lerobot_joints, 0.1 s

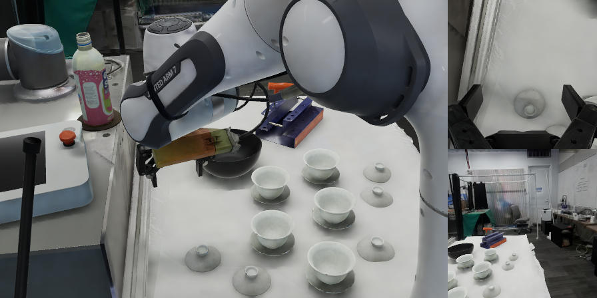R joints 30 15 5 -117 -8 142 17, 523 359 147, 17 7 -98, 40 -92 0, 85. Camera -253 203 732, 83 6 -55, 5 -100 -4
{"j1.pos": 29.6, "j2.pos": 14.8, "j3.pos": 5.4, "j4.pos": -117.4, "j5.pos": -7.5, "j6.pos": 142.1, "j7.pos": 16.8, "grip.pos": 100}

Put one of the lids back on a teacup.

{"j1.pos": 28.8, "j2.pos": 15.3, "j3.pos": 5.9, "j4.pos": -121.1, "j5.pos": -4.6, "j6.pos": 140.3, "j7.pos": 16.2, "grip.pos": 100}
